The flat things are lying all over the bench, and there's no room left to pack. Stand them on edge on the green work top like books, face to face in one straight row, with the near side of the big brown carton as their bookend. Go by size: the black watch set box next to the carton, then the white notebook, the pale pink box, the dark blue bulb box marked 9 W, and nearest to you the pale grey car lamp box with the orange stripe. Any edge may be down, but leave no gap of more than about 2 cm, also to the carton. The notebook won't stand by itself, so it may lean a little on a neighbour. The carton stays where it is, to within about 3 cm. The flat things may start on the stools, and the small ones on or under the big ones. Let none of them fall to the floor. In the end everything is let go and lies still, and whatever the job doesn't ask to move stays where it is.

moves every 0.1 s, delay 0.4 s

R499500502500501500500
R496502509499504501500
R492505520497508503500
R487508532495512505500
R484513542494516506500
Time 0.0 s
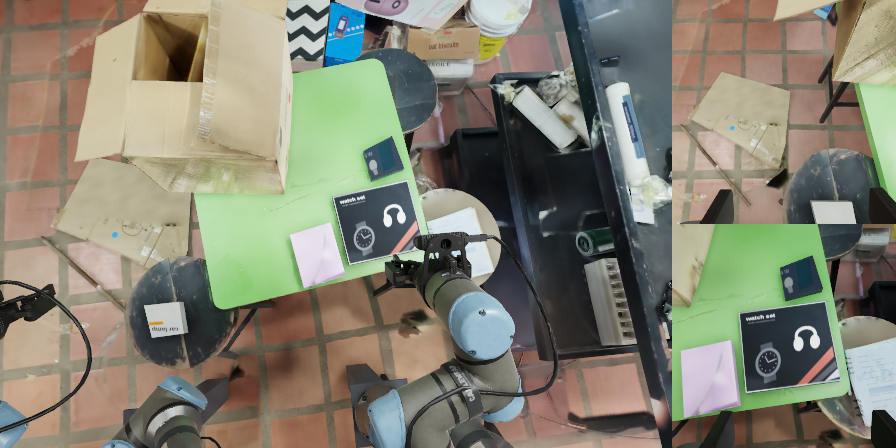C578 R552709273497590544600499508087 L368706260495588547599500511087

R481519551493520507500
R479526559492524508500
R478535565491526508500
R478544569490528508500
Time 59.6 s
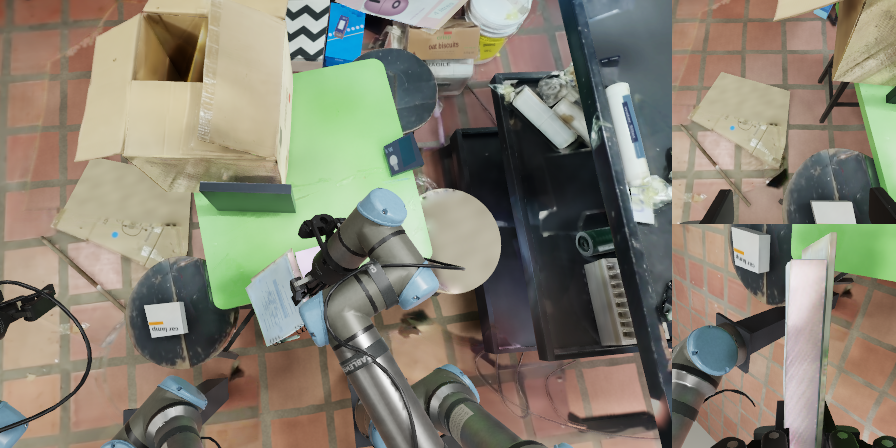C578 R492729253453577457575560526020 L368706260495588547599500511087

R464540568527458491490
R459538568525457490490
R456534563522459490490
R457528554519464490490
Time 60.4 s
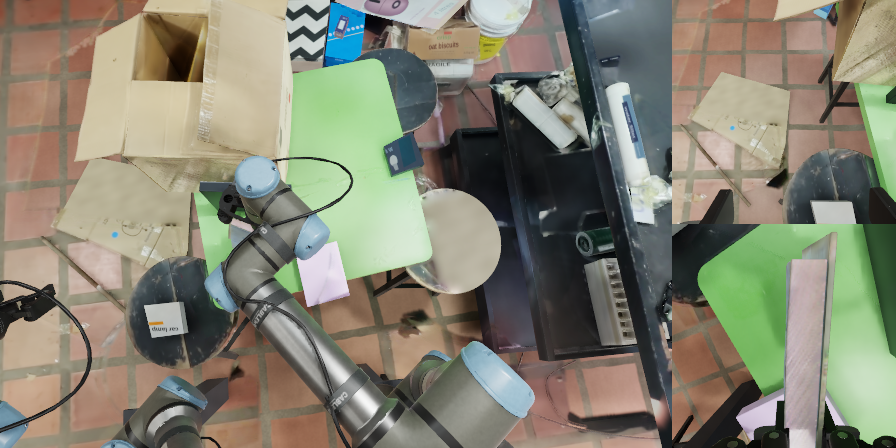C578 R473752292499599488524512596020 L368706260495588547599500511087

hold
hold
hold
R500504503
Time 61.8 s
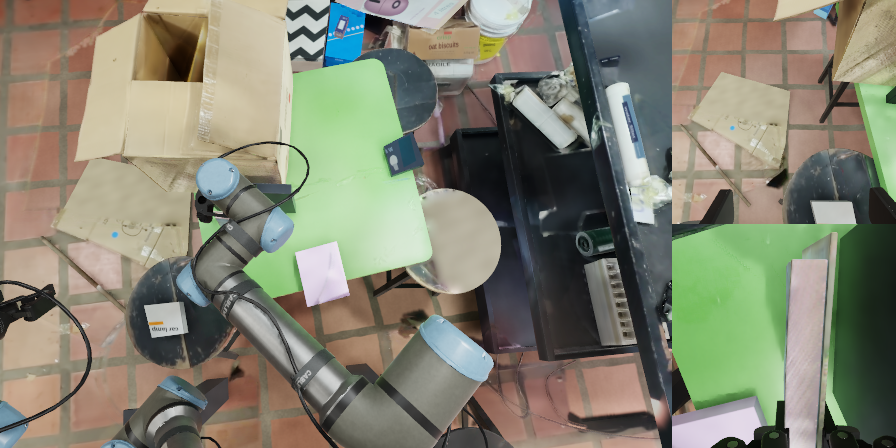C578 R465760304507600499504500600020 L368706260495588547599500511087

R501506502
R501505502
R500505501
R501505501
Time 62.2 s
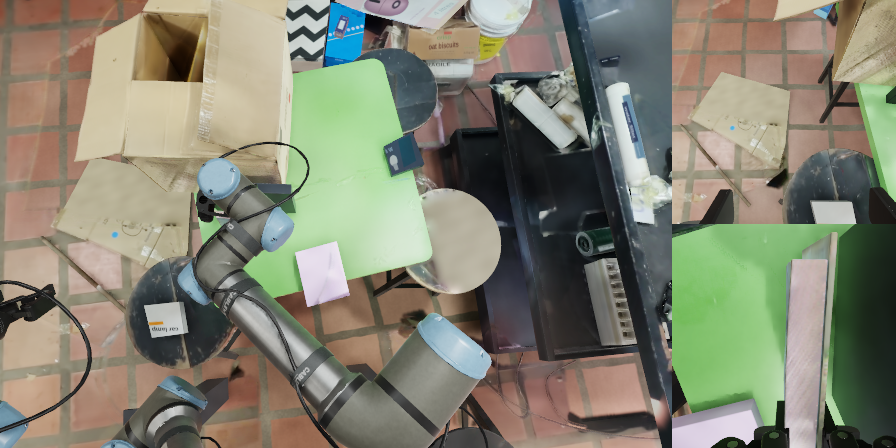C578 R465762305507600500504500600020 L368706260495588547599500511087

R501504501
R501504501
R501504502
R501504502
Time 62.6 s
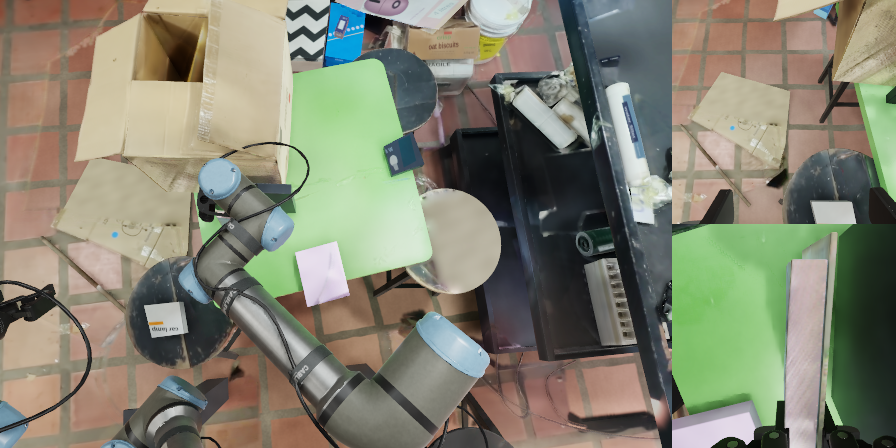C578 R465764305507600499504500600020 L368706260495588547599500511087

R501504502
R500504501
R500505501
R501504501
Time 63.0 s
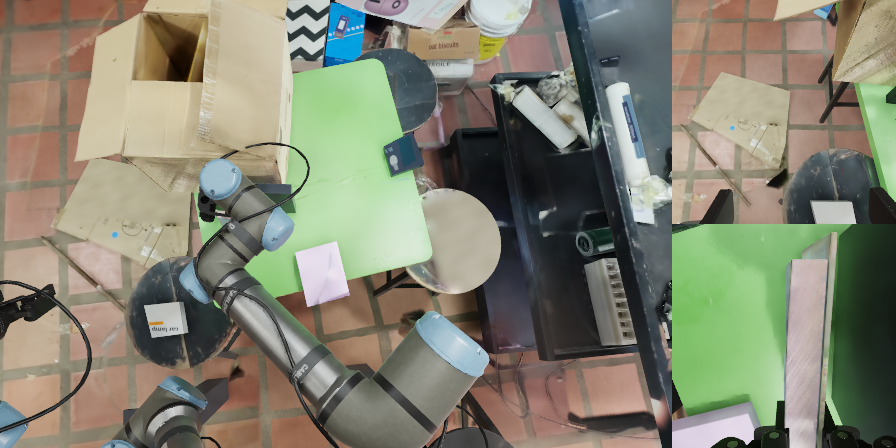C578 R465765305507600499504500600020 L368706260495588547599500511087

R501504501
R501505501
R501505501
R502505500
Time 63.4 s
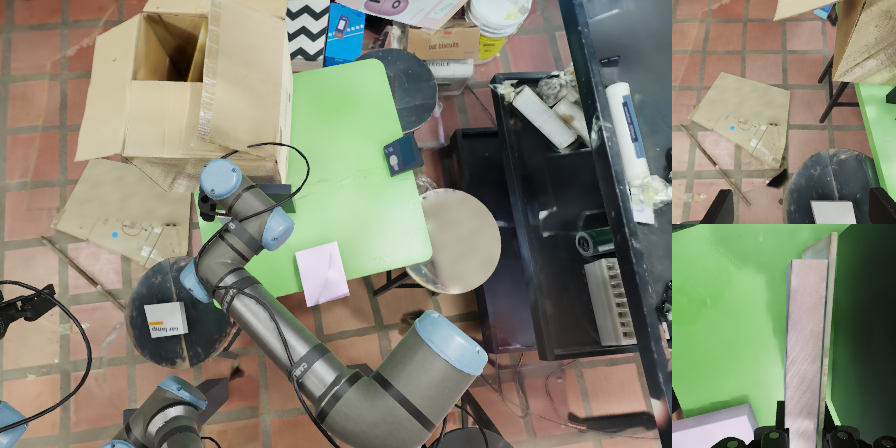C578 R465765306507600500504500600020 L368706260495588547599500511087

R502505500
R502505500
R502505499
R502505499
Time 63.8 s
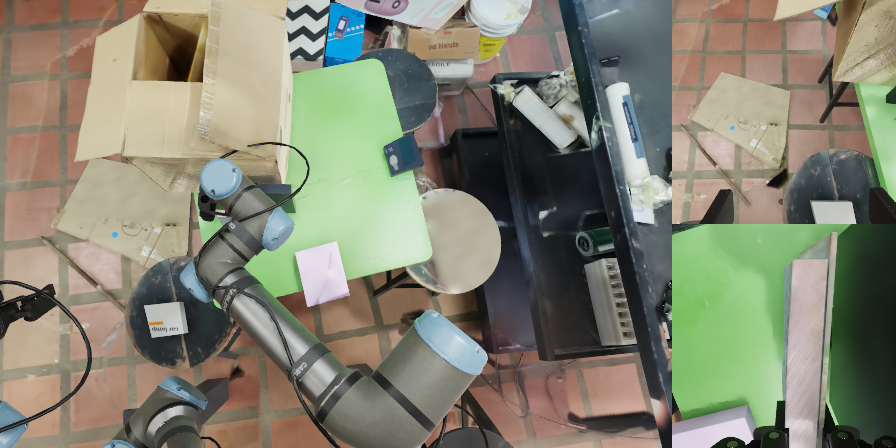C578 R464766306507600500504500600020 L368706260495588547599500511087

R502505499
R502505499
R502505499
R502505499
R502505499
R502505499
R502505499
R502505499
R502505499499500499514
R502505499499500499513
R502505499499500499513
R502503500499500500508
R502502500
hold
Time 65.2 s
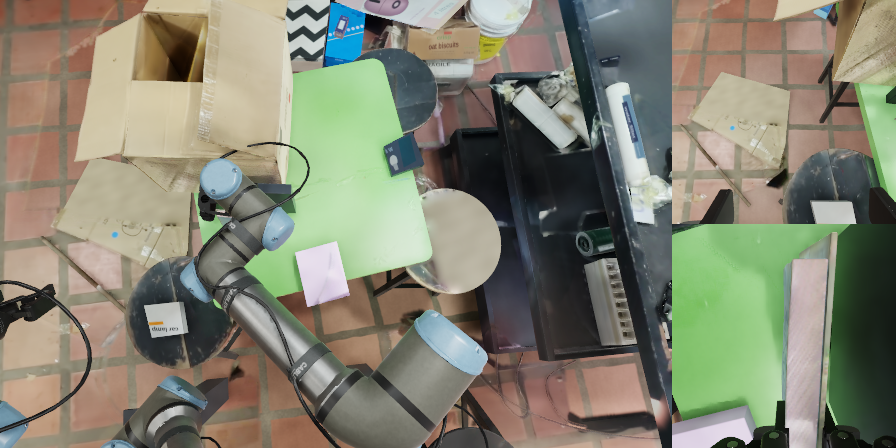C578 R465766306507600500504500600023 L368706260495588547599500511087

hold
hold
hold
hold
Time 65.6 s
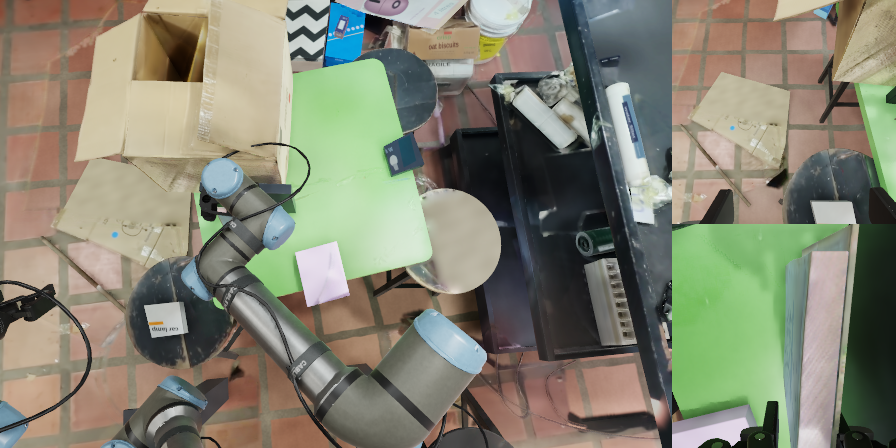C578 R465767306507600499504501600033 L368706260495588547599500511087

hold
R499495500
R499490500
R498485500
R498483500
R498483500
R498483500
R498483500501500500506
R498483500501500500506
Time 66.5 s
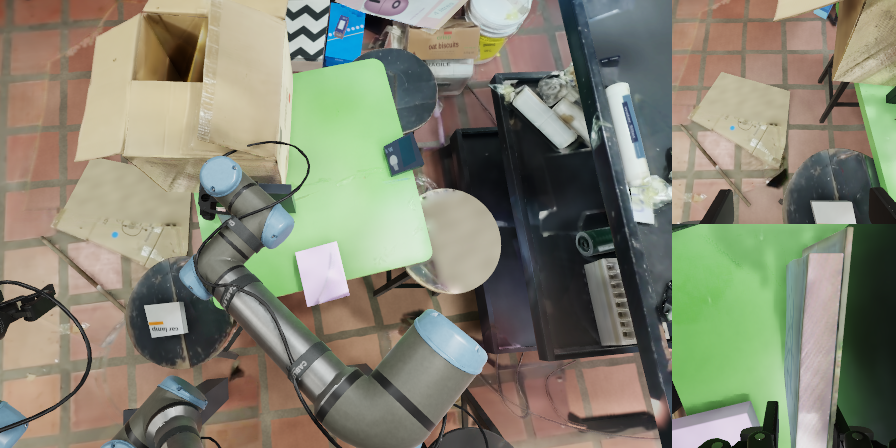C578 R465764306507600499504501600033 L368706260495588547599500511087

R502485500502504500540
R506486501503507500538
R506491501503506500538
R503495501501503500526
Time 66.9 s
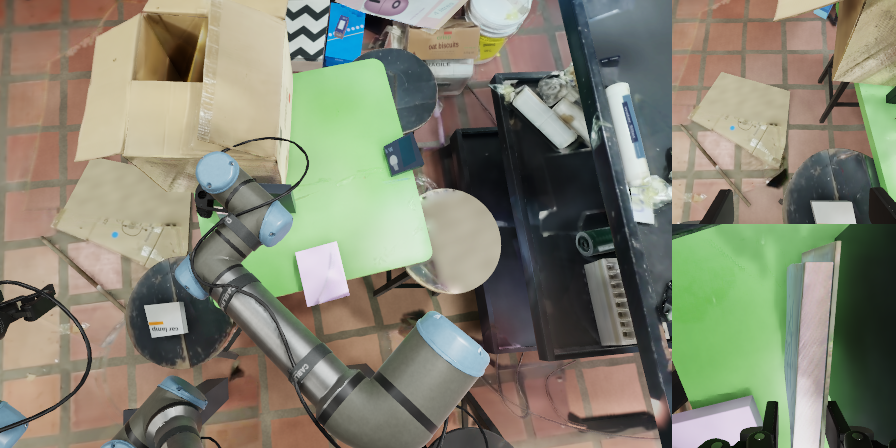C578 R465759306508600499504501600036 L368706260495588547599500511087

R501498500500500500514
R500498500
hold
hold
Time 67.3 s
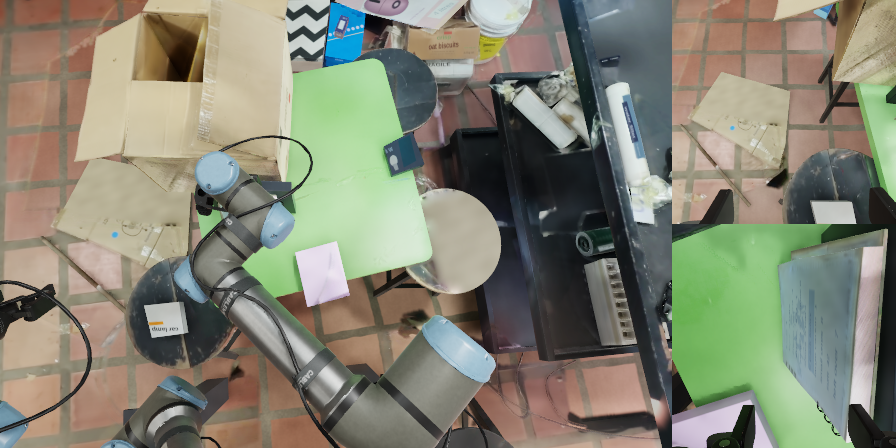C578 R466755306508600501510498600063 L368706260495588547599500511087

hold
hold
hold
hold
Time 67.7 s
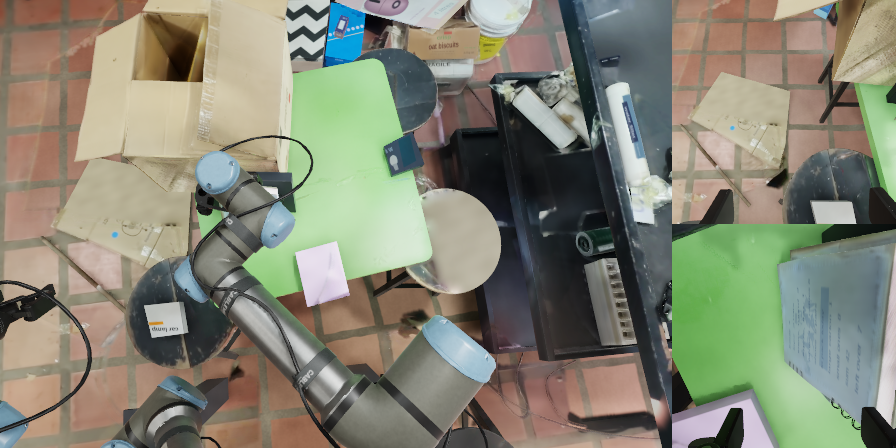C578 R466755306508600501510498599077 L368706260495588547599500511087

R499504494500500499500
R499516477501500495500
R502532454501499489500
R508546433503497483500
R518554421506495479500
R530557417509493477500
R541554422512492478500
R549548432515490480500
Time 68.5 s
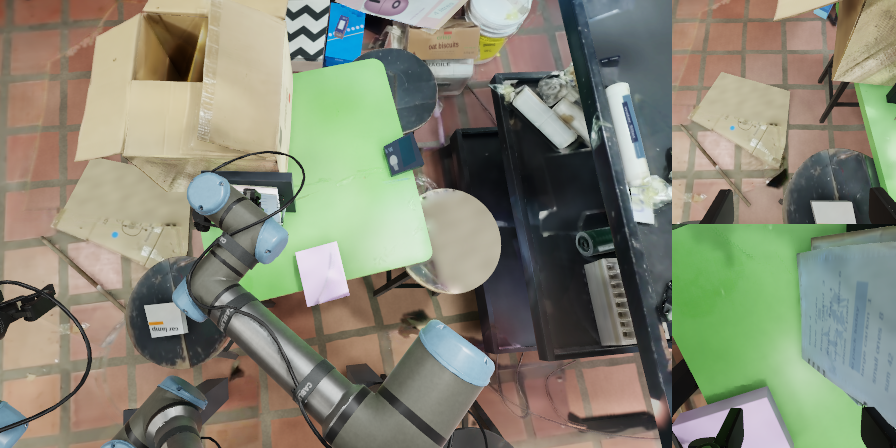C578 R466762296517599502509497600077 L368706260495588547599500511087

R552540446517489483500
R549531461516489486500
R540522475513492490500
R526513487508495494500
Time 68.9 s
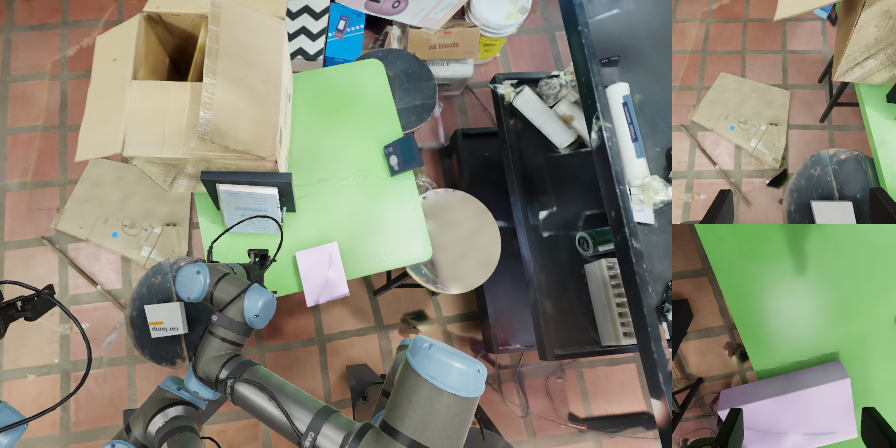C578 R477782267542589515497485599077 L368706260495588547599500511087

R511505495504498498500
R503501499
hold
hold
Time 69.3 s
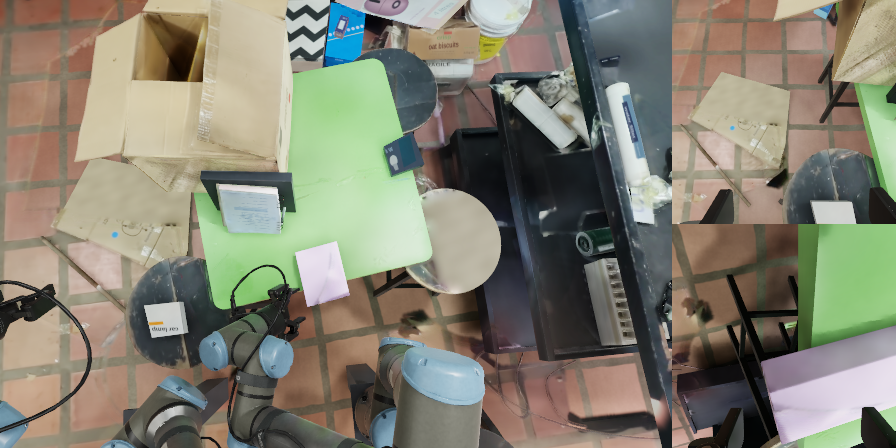C578 R493793252554576536482469593077 L368706260495588547599500511087

hold
hold
R500503501507500500500
R500506501514501501500
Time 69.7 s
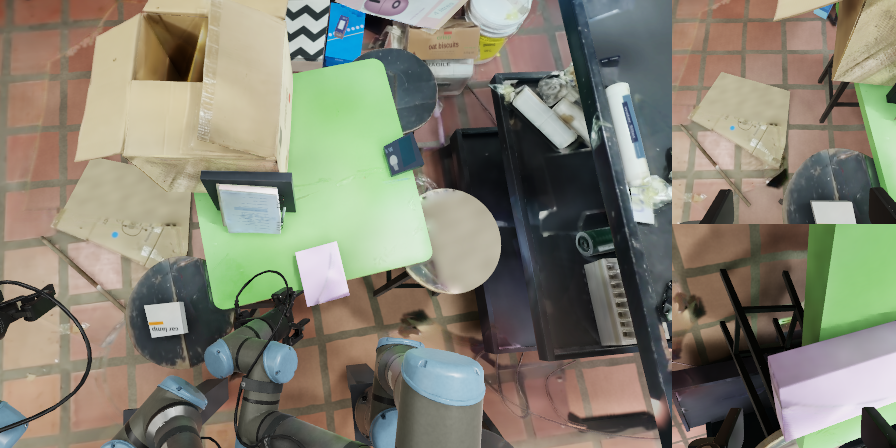C578 R494794252554575538480467592077 L368706260495588547599500511087

R499508500519502502500
R499508500519502503500
R499508500520502502500
R500508501520502502500
R500508500520502502500
R500508500520502503500
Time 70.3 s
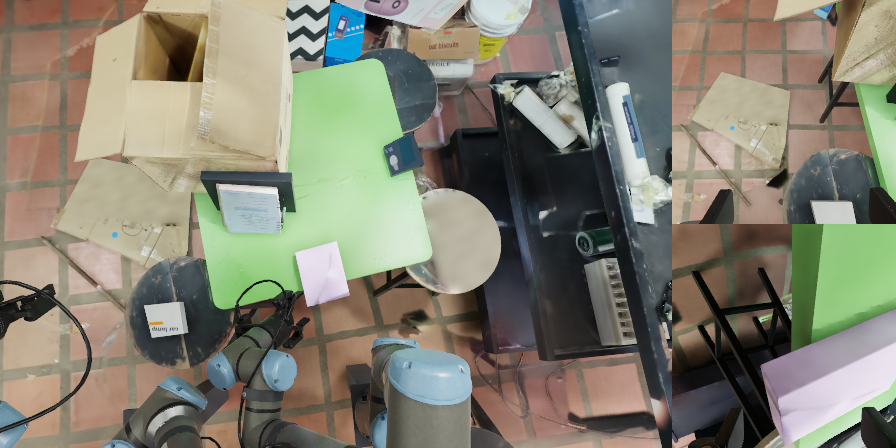C578 R494795252554568549482452586077 L368706260495588547599500511087

R500508500520502502500
R500508501520502502500
R500508500520502502500
R499507500520502503500
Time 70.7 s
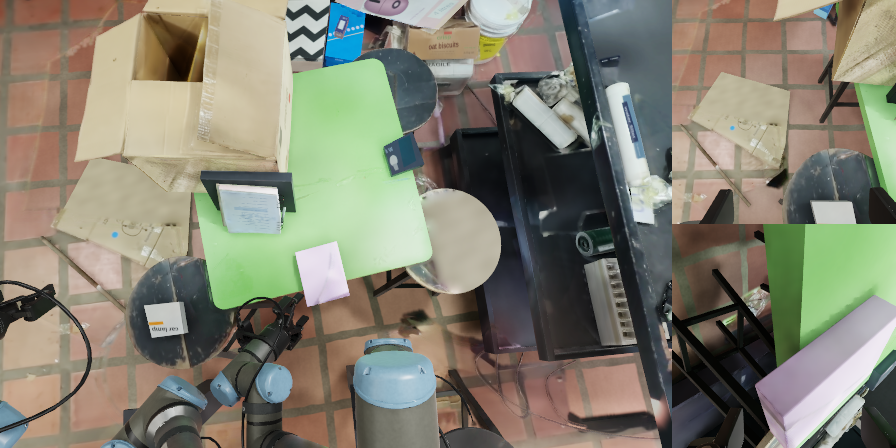C578 R494798252554555564486432572077 L368706260495588547599500511087

R503506504513501501500
R506505509505500500500
R508505512
R508506512
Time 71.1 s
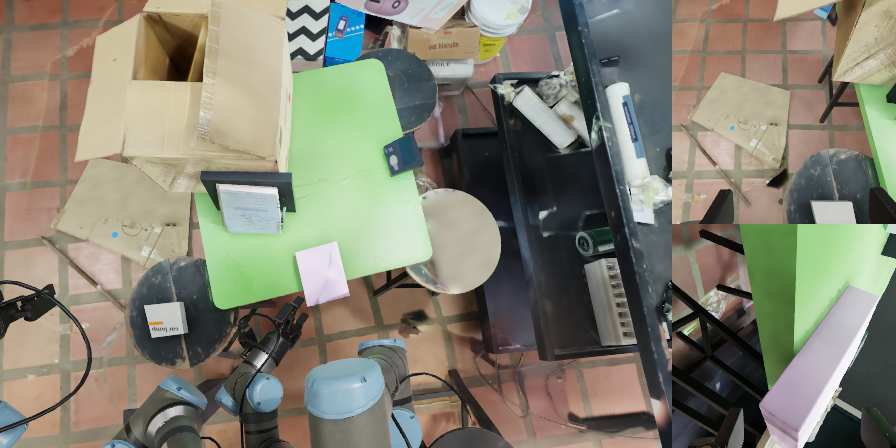C578 R494801252554539574489415552077 L368706260495588547599500511087

R508506512
R509506512
R509505512
R509505512
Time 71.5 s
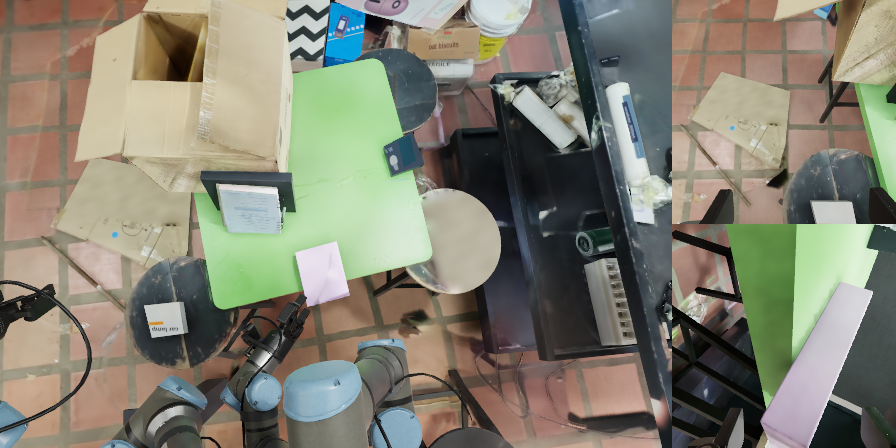C578 R496803255554533577490412546077 L368706260495588547599500511087

R509505512
R509505512
R505501508500501500489
R501496504500501500489
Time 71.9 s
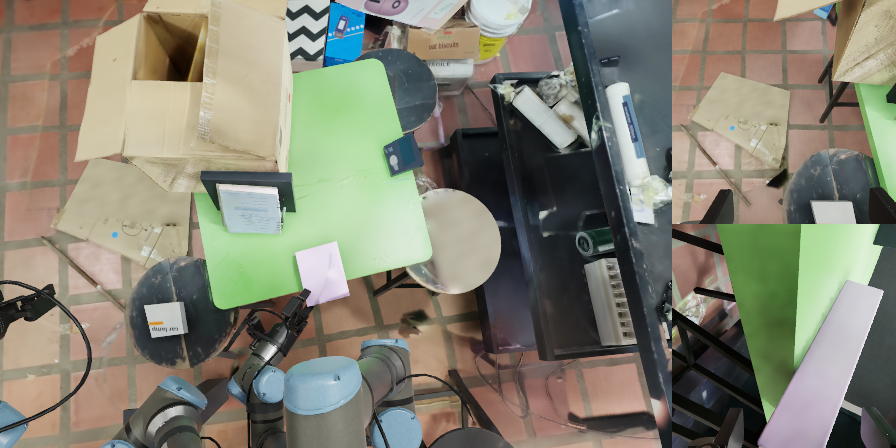C578 R499805259554533577490412546077 L368706260495588547599500511087

R498490500500500500485
R499487499500500500495
R499485499500500500492
R499484499500500500495
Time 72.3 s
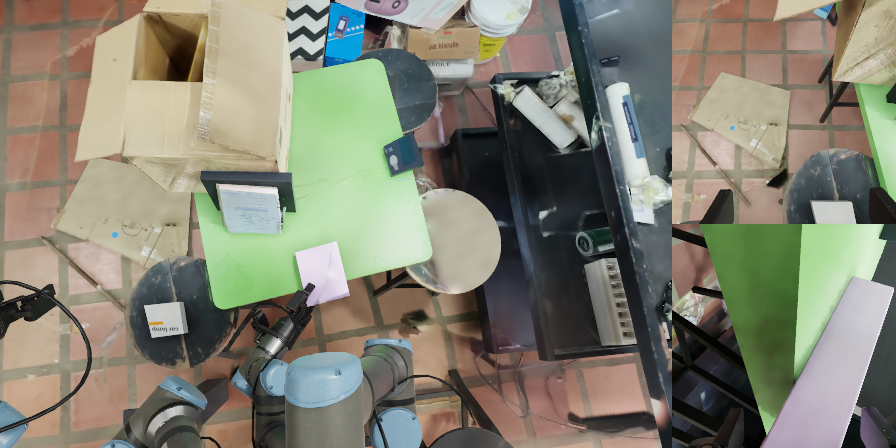C578 R501806263555533577490412546072 L368706260495588547599500511087

R499484500500500500492
R499484501500500500495
R498484502500500500491
R498484503500500500495
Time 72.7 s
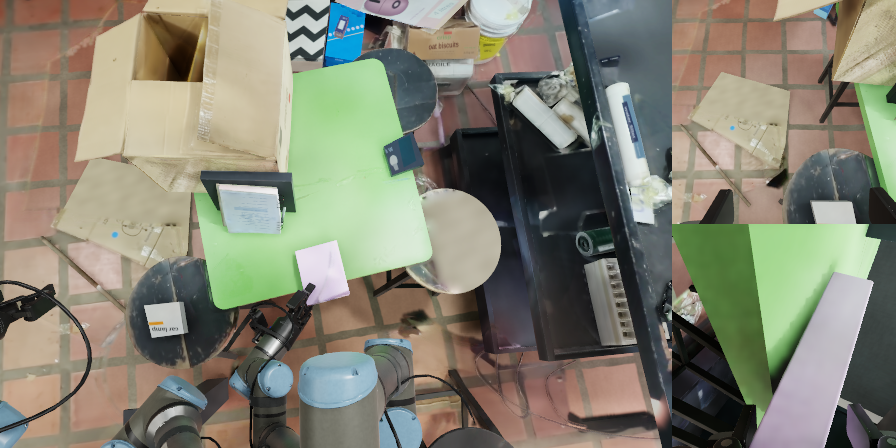C578 R501801262555533577490412546060 L368706260495588547599500511087

R498484504500500500491
R499485504
R499485505500500500491
R498485506500500500495
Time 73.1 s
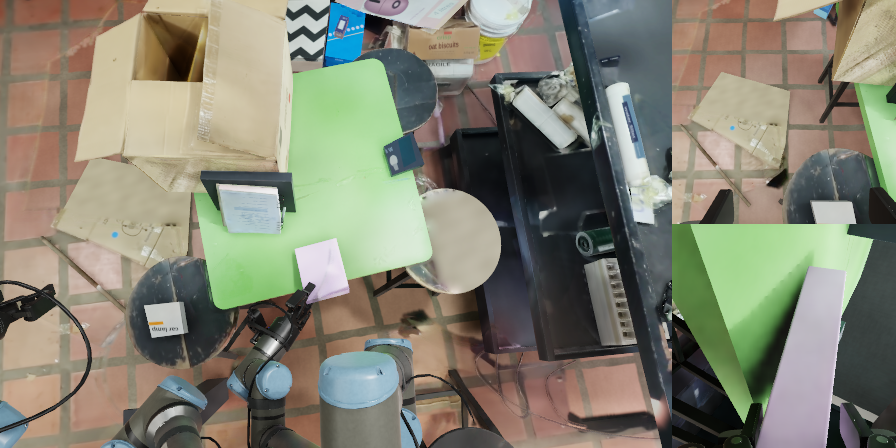C578 R500796263554533577490412546051 L368706260495588547599500511087

R498490504500500500460
R499496502500500500460
R500500500500501500461
R500500500500501500468
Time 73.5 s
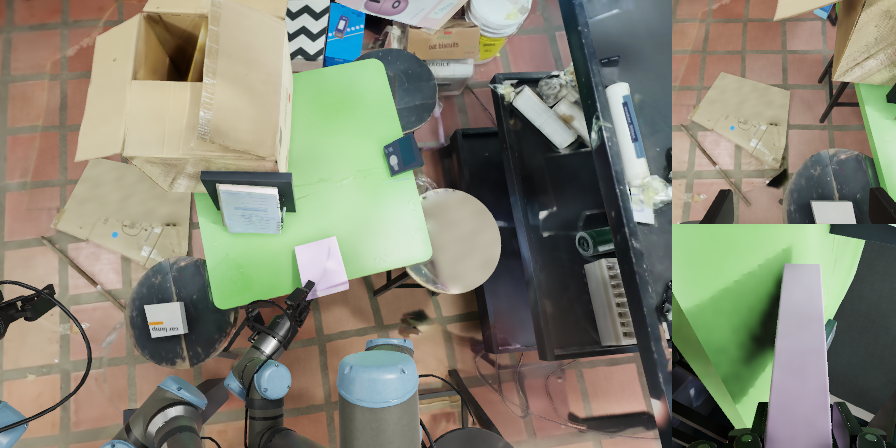C578 R500790264554533577490412545042 L368706260495588547599500511087

R500500500500500499468
R501500500500500499468
hold
hold
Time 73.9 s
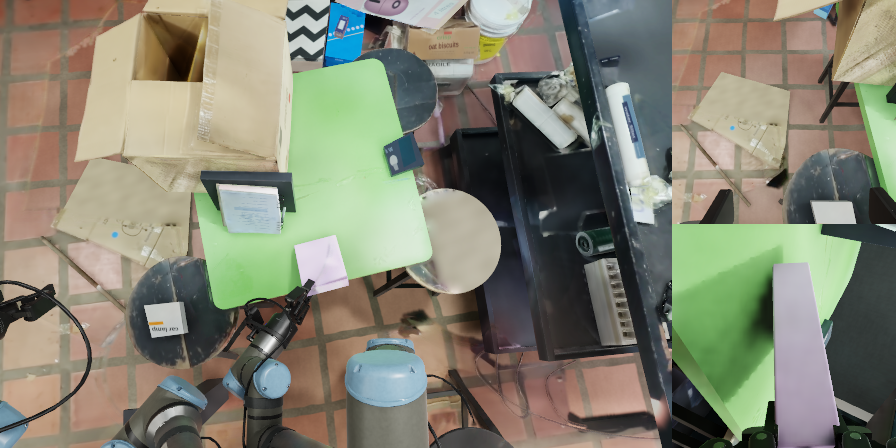C578 R499788265554533577490411545031 L368706260495588547599500511087

hold
hold
R500495500
R500490500
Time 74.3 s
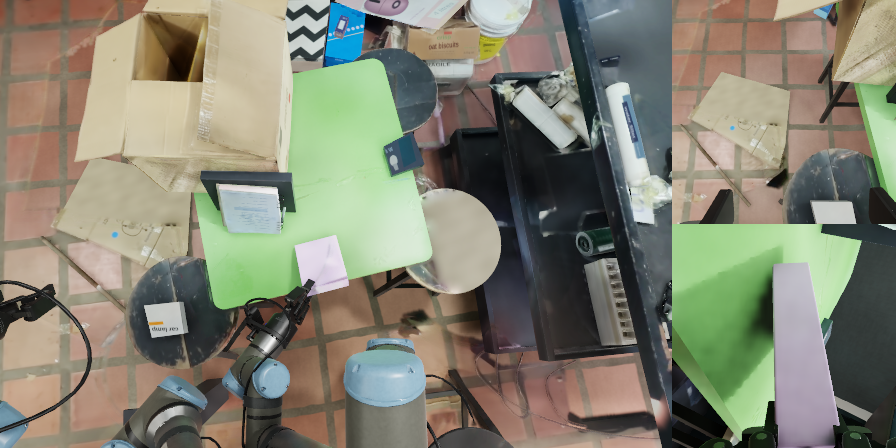C578 R499788265555533577490412545031 L368706260495588547599500511087

R499486501499500502490
R498487501497499503490
R495488503494498506490
R493489504491497508490
R493489505490497510490
R493489504490496509490
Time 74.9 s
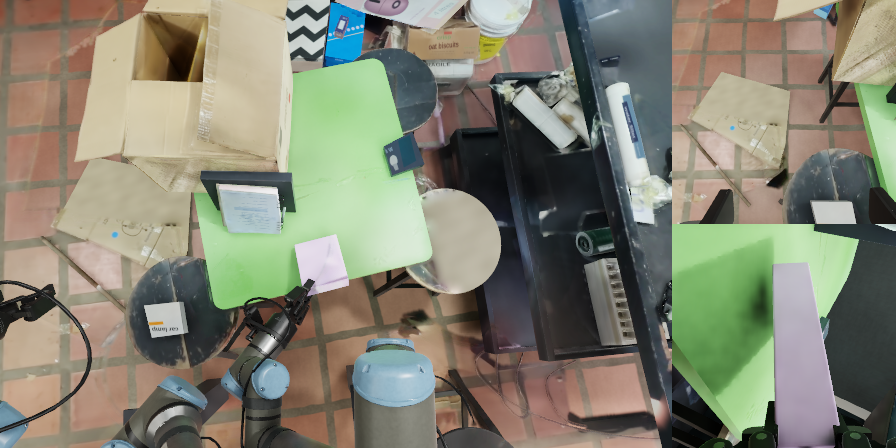C578 R499785265555534577490412546031 L368706260495588547599500511087

R493489504491496510490
R492489504491496510490
R492489505491496511490
R492490505491495510490
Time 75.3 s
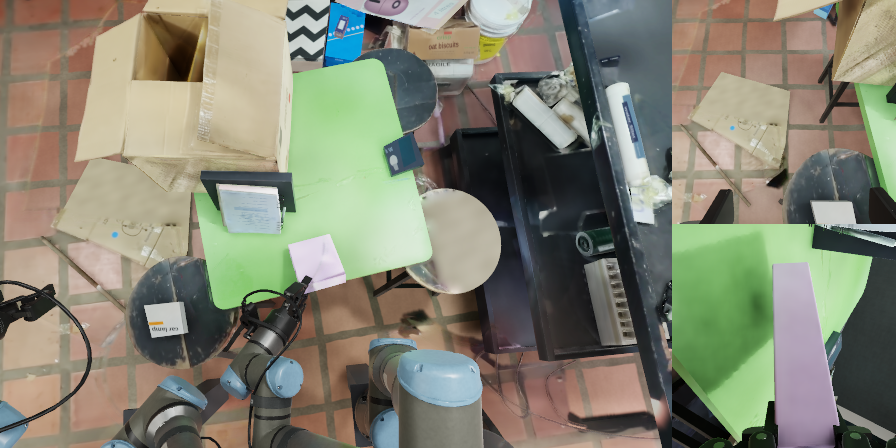C578 R497781267548547574497416555031 L368706260495588547599500511087

R496494503494497507490
R498497501498499503490
hold
hold
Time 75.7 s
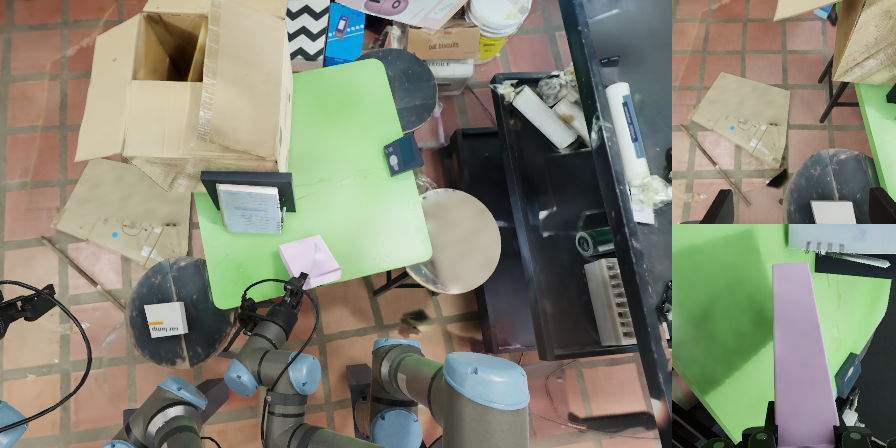C578 R494777268537561570505423564031 L368706260495588547599500511087

hold
hold
R496496502496497505490
R493493504492495510490
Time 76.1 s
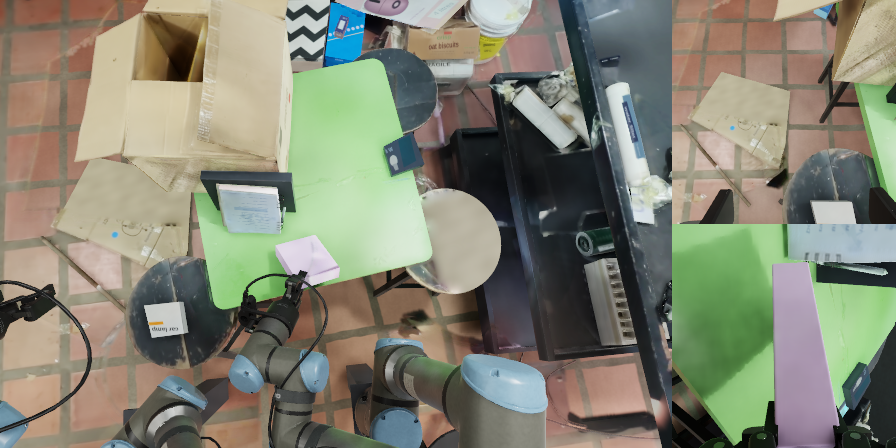C578 R493776269533564569507425566031 L368706260495588547599500511087

R491491506489493515490
R491491506489493516490
R490493506490493516490
R490494506490492516490
R490497506490492517490
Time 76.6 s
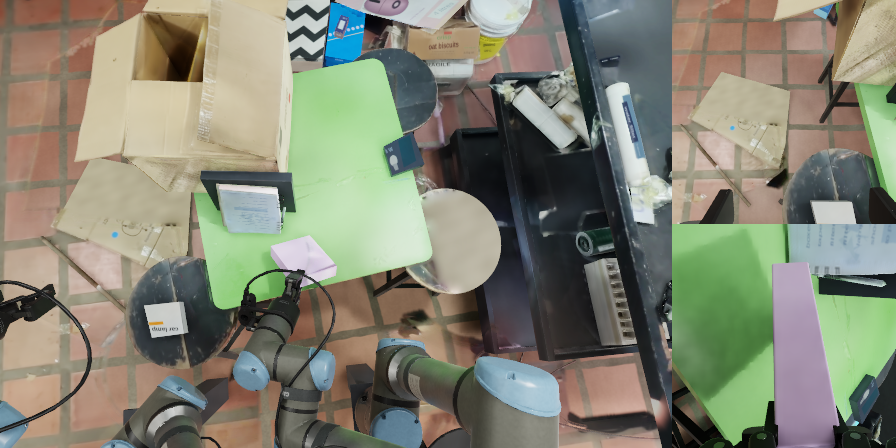C578 R491774270525571566510430571031 L368706260495588547599500511087

R490498506491491517490
R489501506492491517490
R488503507493490517490
R488505507493490517490
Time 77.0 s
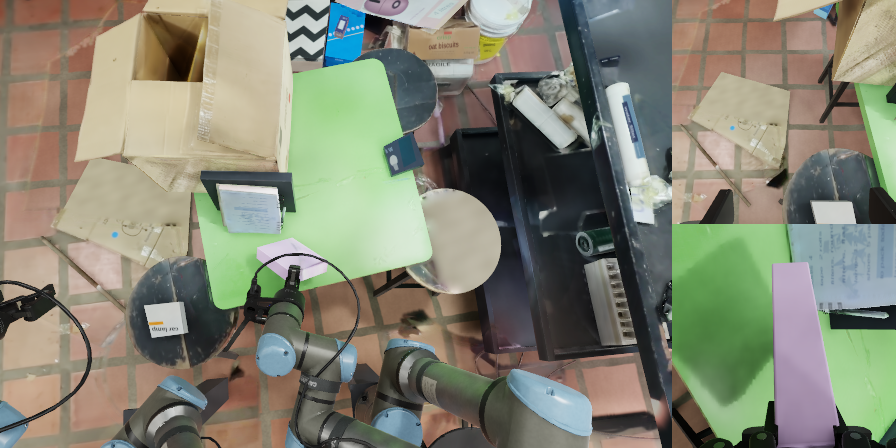C578 R487772272503581558516442580031 L368706260495588547599500511087

R488506507494490517490
R488508507496490516490
R488508507498490515490
R488509506499491514490
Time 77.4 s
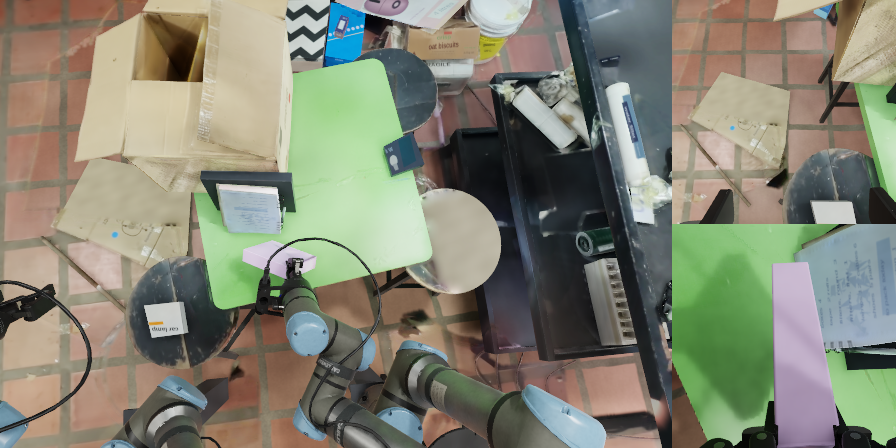C578 R483772275478584549518454587031 L368706260495588547599500511087

R489509506500491513490
R489510506501492512490
R489510506502491511490
R489510506502492510490
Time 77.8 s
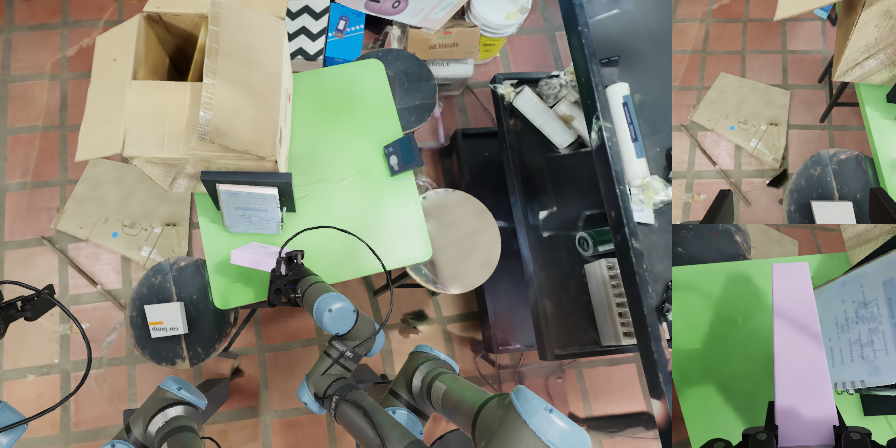C578 R478774277455579542515461591031 L368706260495588547599500511087

R490510506503492510490
R490508506503493510490
R491509506503494510490
R494511506502496506490
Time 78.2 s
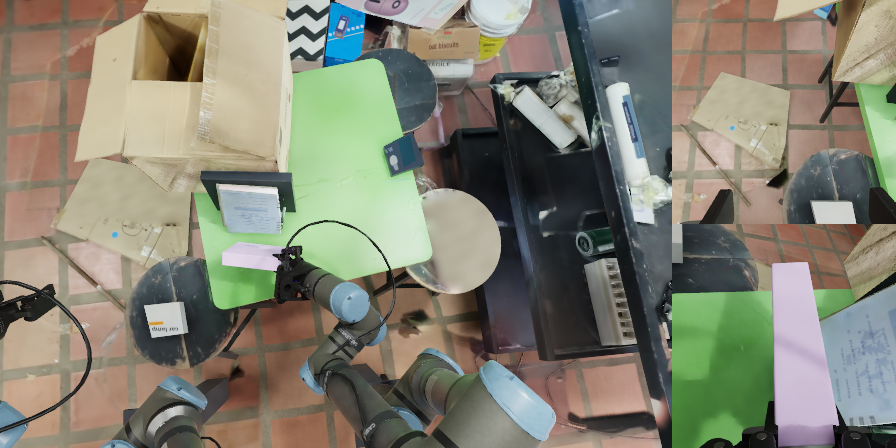C578 R474777280440570537511461591031 L368706260495588547599500511087

R498514506
R500514506
R500513507499500499490
R500508505
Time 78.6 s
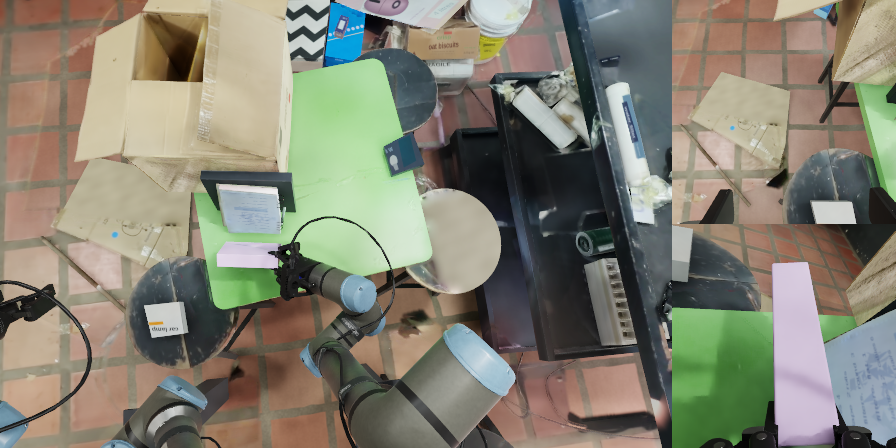C578 R470781282429561534508459591031 L368706260495588547599500511087

R501502507494500500490
R501498508490500500490
R501497510488500500490
R500497508489500500490
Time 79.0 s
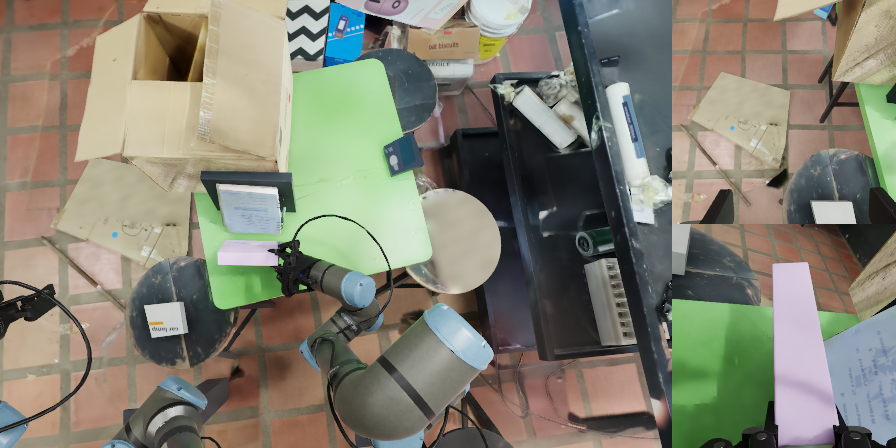C578 R470786284428561534507459591031 L368706260495588547599500511087

R501498508490500501490
R500498508491501501490
R501498507492501500490
R500499506493500500490
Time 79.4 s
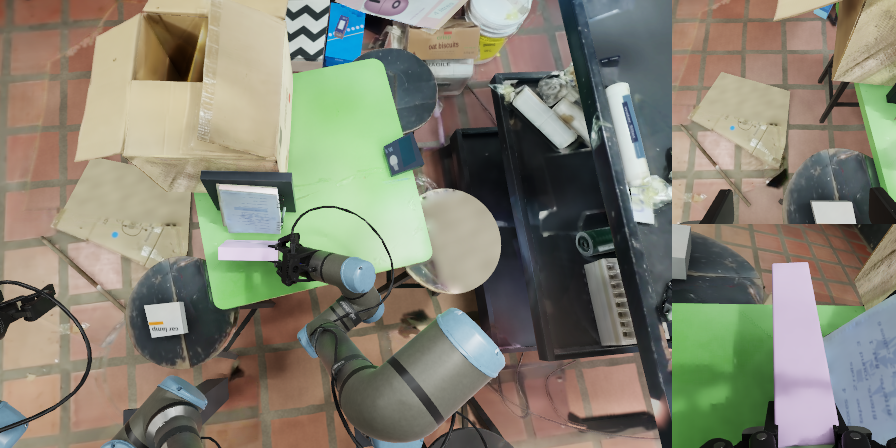C578 R470786287428564526507469595031 L368706260495588547599500511087

R501499506493500500490
R500499506494500500490
R501500505494500500490
R501500504495500500490
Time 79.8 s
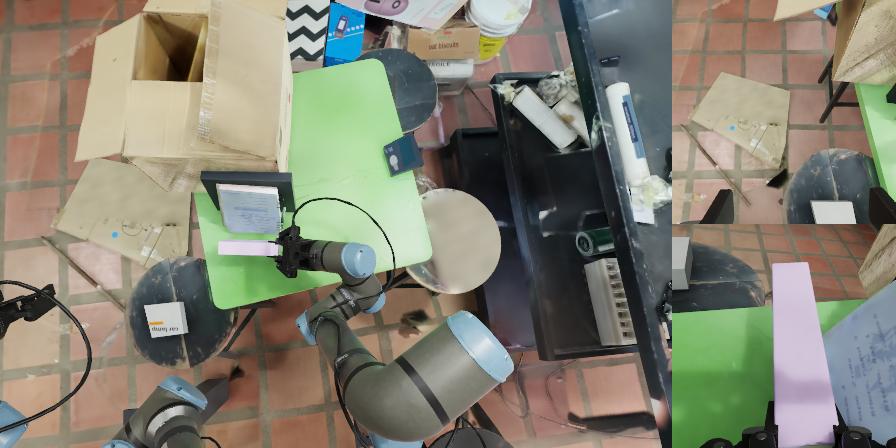C578 R470785289428566519508480598031 L368706260495588547599500511087

R501500504496500500490
R500500503497500500490
R500500503497500500490
R501501503496500500490
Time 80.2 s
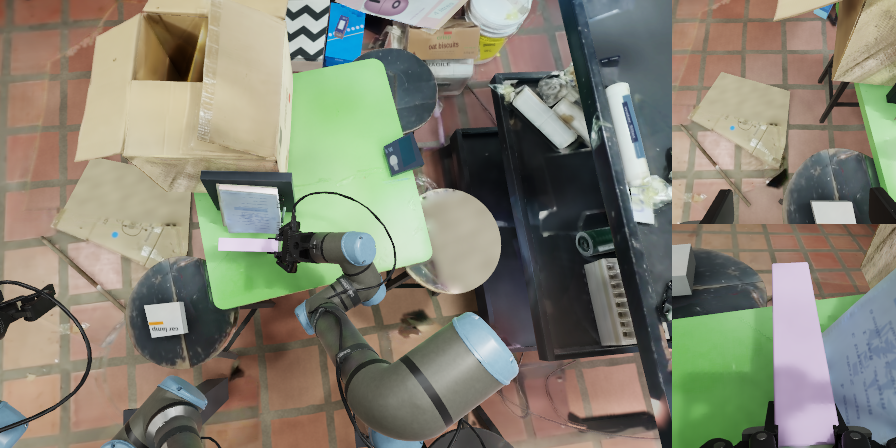C578 R470785291427567514508488599031 L368706260495588547599500511087

R501501503496500500490
R501501503497500500490
R500500502497500500490
R500500503497500500490
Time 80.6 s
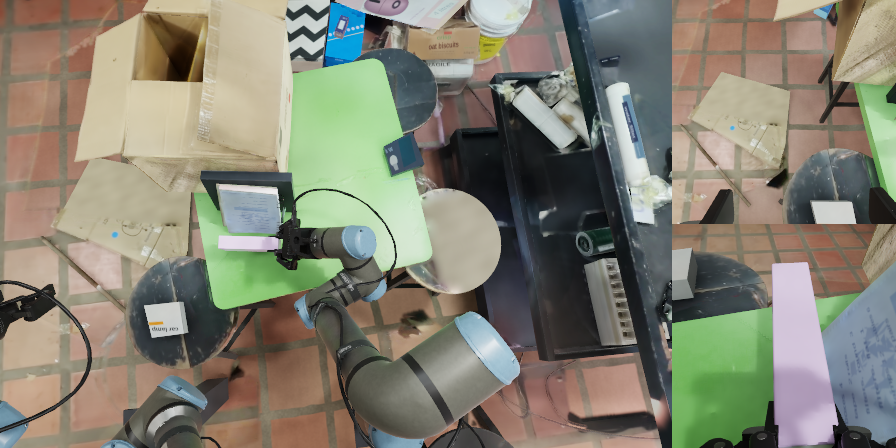C578 R470785292427568511508492599031 L368706260495588547599500511087

R500500503497500500490
R501501503497500500490
R501501502497500500490
R501501503496500501490
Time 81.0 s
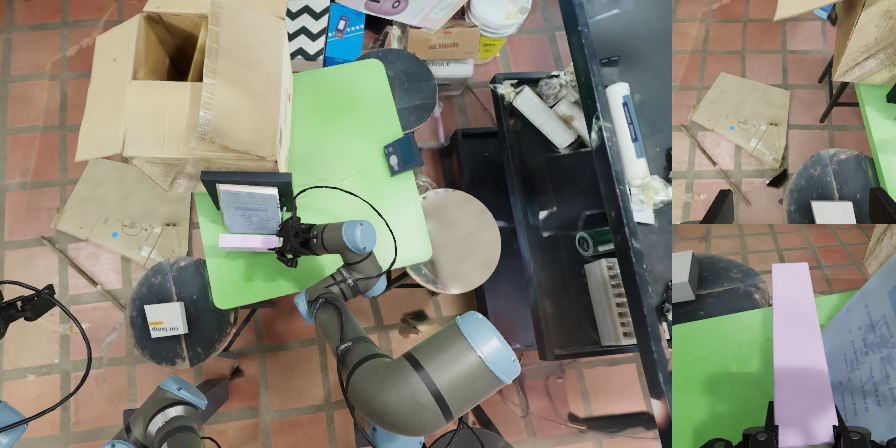C578 R470785293427568508508496600031 L368706260495588547599500511087

R500501503497500500490
R501501502
hold
hold
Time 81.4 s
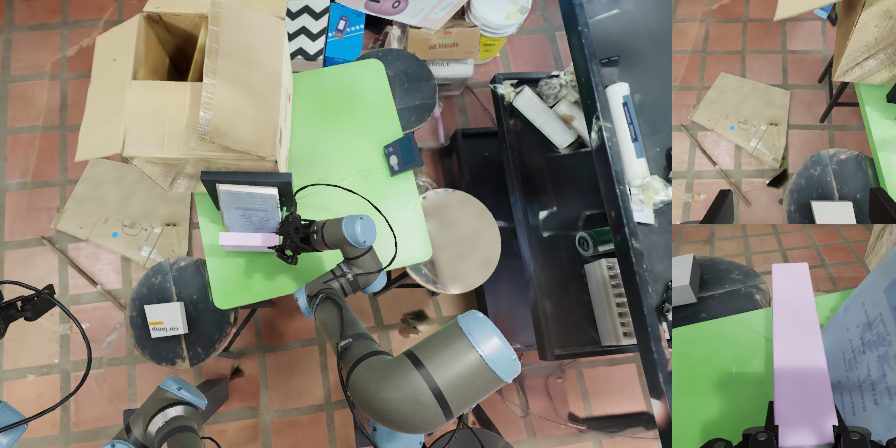C578 R470785294427568506507500600031 L368706260495588547599500511087

hold
hold
R500499500499500501515
R500499500499500501515
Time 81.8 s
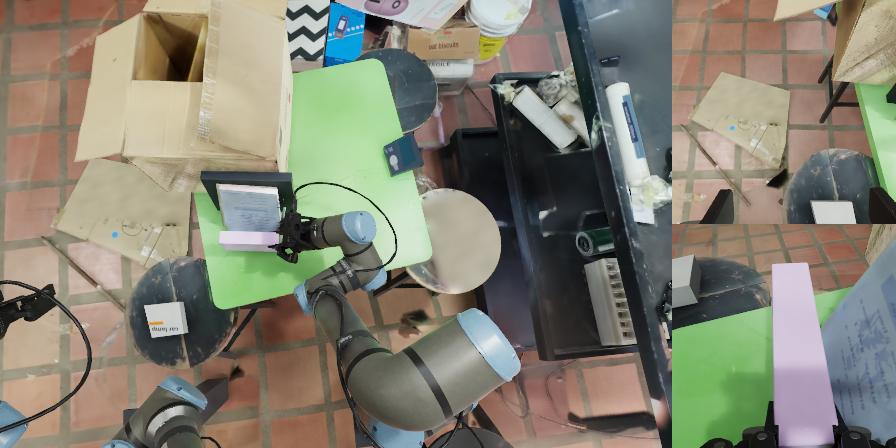C578 R471785295427568504507502600031 L368706260495588547599500511087

R500500500499501500515
R500501500500501499510
hold
hold
hold
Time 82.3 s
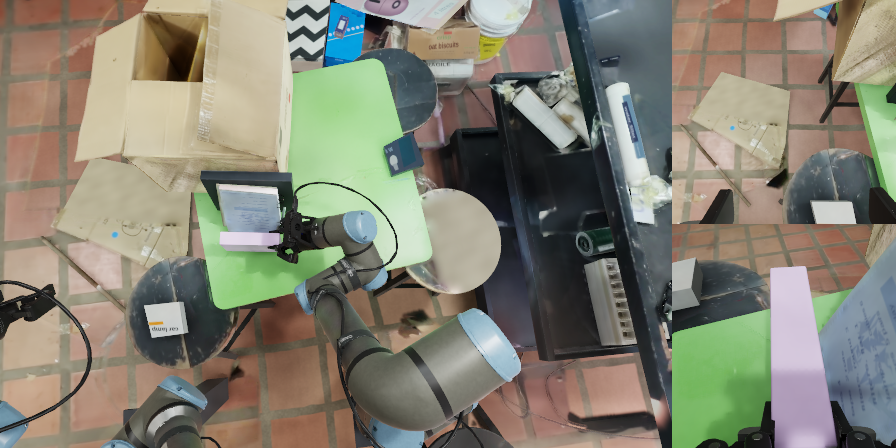C578 R471785295427568504507503600041 L368706260495588547599500511087

hold
hold
hold
hold
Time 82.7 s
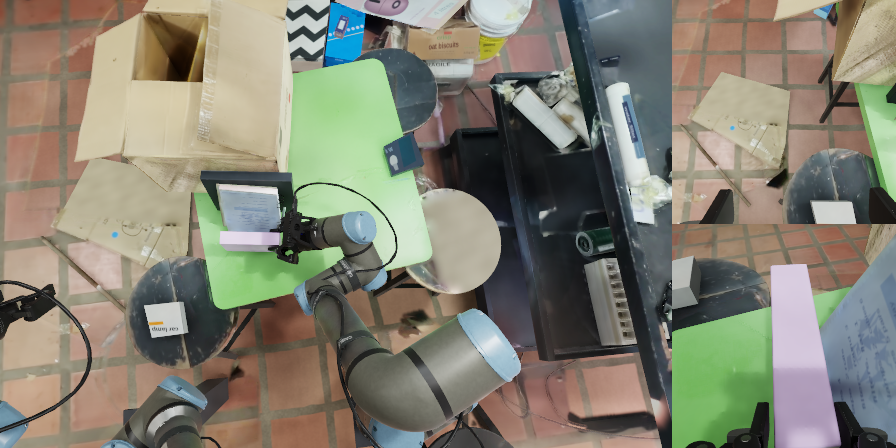C578 R471785295427568504508503600046 L368706260495588547599500511087

R503496500
R507492500
R510489500
R510489499
R510489499
R510489499
R510489500499500500515
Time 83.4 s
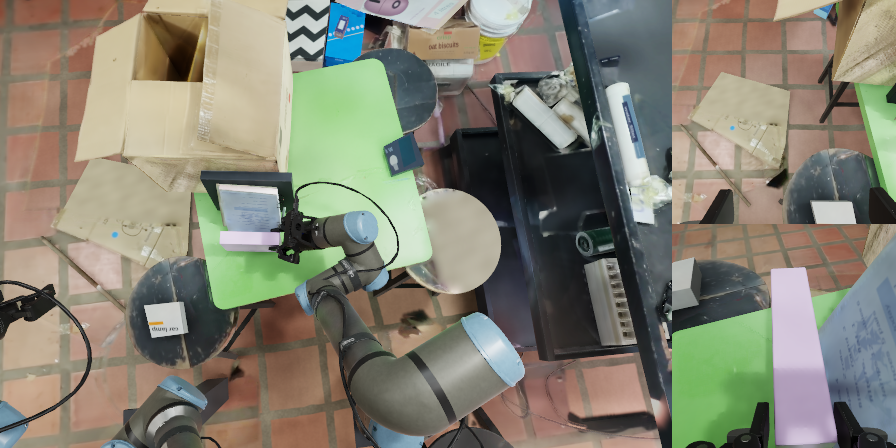C578 R472783295427568504508502600046 L368706260495588547599500511087

R510488500499501501515
R510488502497504501522
R510489503495507501510
R507494502496505500507
